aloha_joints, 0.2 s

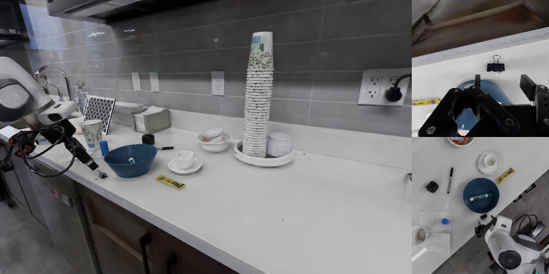R joints -28 -21 50 -171 -11 178 49, 391 100 59, 42 -12 -90, 25 97 -1, 63. Camera 121 -549 347, 77 54 -33, 57 -82 -3
[-0.484, -0.363, 0.874, -2.992, -0.193, 3.112, 0.854, 0.72]

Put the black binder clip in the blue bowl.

[-0.810, -0.301, 1.155, -2.960, -0.261, 3.199, 0.899, 0.72]
